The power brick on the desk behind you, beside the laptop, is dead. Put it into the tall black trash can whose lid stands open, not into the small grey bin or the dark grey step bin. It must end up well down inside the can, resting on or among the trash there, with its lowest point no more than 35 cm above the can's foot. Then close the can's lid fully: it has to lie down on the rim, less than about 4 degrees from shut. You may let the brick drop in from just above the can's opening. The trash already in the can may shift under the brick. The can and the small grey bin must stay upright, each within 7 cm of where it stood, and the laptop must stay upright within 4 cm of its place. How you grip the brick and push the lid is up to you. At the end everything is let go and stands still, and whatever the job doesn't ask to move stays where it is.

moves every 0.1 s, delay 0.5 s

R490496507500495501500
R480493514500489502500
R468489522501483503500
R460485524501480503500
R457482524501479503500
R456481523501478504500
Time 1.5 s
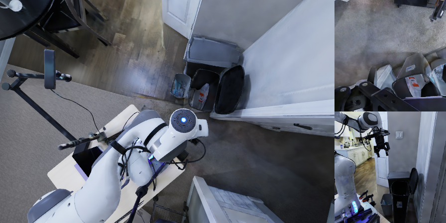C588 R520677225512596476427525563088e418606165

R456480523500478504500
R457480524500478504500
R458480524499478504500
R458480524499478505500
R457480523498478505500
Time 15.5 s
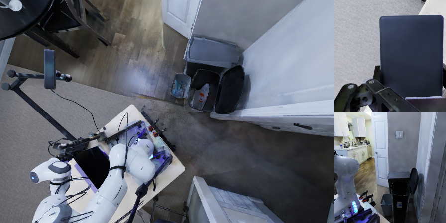C588 R324765189509596525594501466076e405627143

R513416496496516499490
R511410495495518499490
R512408494494518499490
R512409495494519499490
R512411497495519499490
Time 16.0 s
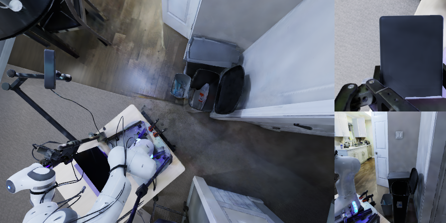C588 R321741188509597524590502457076e415617146

R512413498496519499490
R515414501496519499490
R517414503497520499490
R523415508497523498490
R528416512497525498490
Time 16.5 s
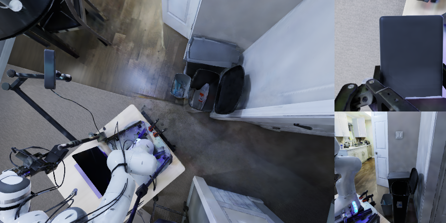C588 R320710186510598518580503440076e425608152

R535420517497528498490
R539424520498529499490
R545432522498530499490
R548438522499531499490
R552445524499531499490
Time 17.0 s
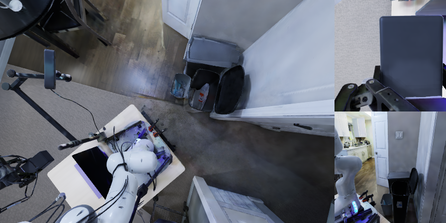C588 R321680185511599512565502424076e433604156

R555450525499531499490
R557455527499531500490
R559458527499532500490
R558460527498531500490
R558462527498531500490
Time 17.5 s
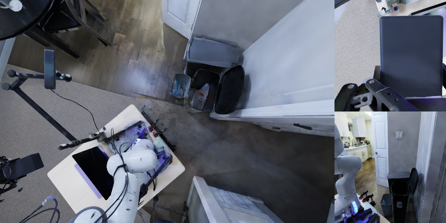C588 R332654192512599505536501407076e438603156

R543474519497523499490
R529486513497515499490
R518495507497509498490
R513499505497507498490
R513499506497506498490
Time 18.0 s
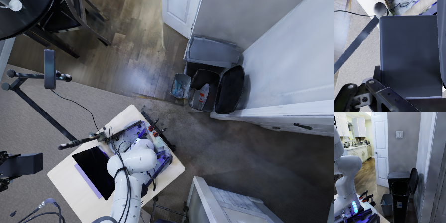C588 R349637201511599502502502400076e442605150

R512499506496505498490
R511499507497504498490
R507500506497503499490
R504501503
R501502501
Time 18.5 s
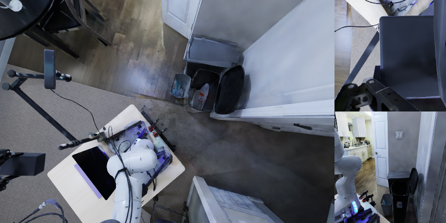C588 R356632203510599501490503401076e444606148

hold
hold
R499500498
R499500498
R499500498
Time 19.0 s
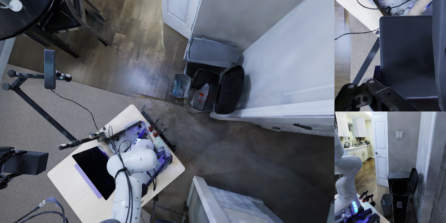C588 R359632205512599498485500401076e444605149

hold
hold
hold
hold
hold
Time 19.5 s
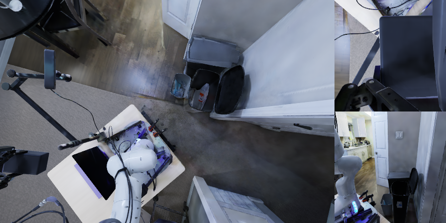C588 R359632205512599498485499401076e444605149

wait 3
R512501509501505500490
R524503517501510501490
R533505522501513501490
R540507526502515501490
R544510525502517501490
R545511524503517501490
R546512525503518501490
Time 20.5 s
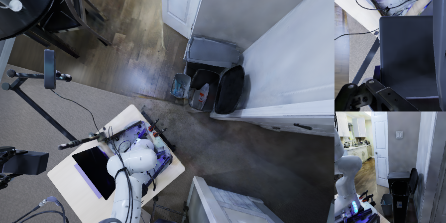C588 R359632205512599497483499401076e444605149

R545513526504518501490
R544513527504518501490
R543514528504517502490
R542515530505517502490
R541515530505517502490
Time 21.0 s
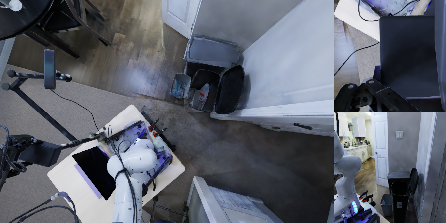C588 R371634214510599494467497406076e447606147

R541516531505517502490
R541516530505517501490
R541516530505516501490
R541517530505516501490
R541517530505516501490
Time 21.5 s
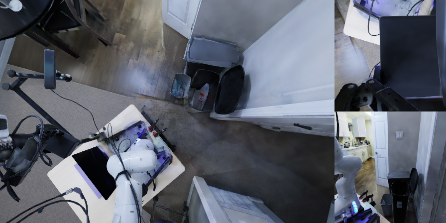C588 R386637223508599492448497415076e448609142

R540517530505516501490
R541517529505515501490
R541518529505515501490
R541518528505515500490
R541518527505515500490
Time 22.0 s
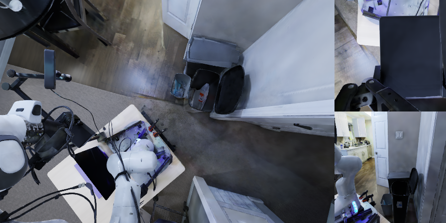C588 R402643235505600491430498429076e446611140

R541518526505514500490
R541518525505514500490
R542519524504514500490
R543520524504514500490
R542521524504513500490
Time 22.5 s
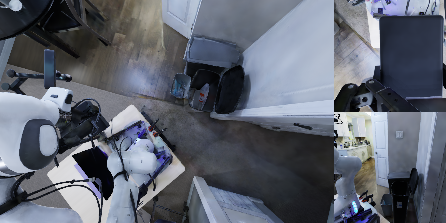C588 R416649246503600492417498444076e442611140

R542521524503513500490
R543522523503512499490
R543522522503512499490
R543522521503512499490
R543522520503512499490
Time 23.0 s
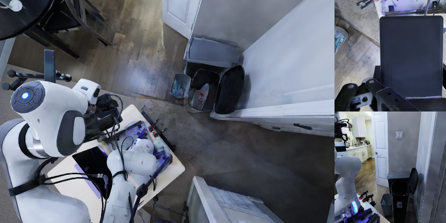C588 R431655255501600495409498459076e439611142

R543522519503511499490
R543523518503511499490
R543524518503510499490
R543524517503510499490
R544524516503510499490
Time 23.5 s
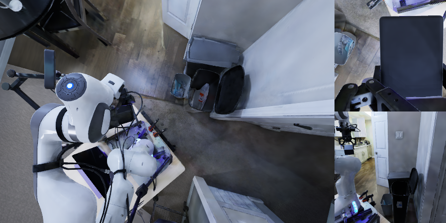C588 R444663262500600496404499473076e436608146

R544524516503510499490
R544523515503510499490
R544524515502510498490
R544524515502510498490
R543524515502509498490
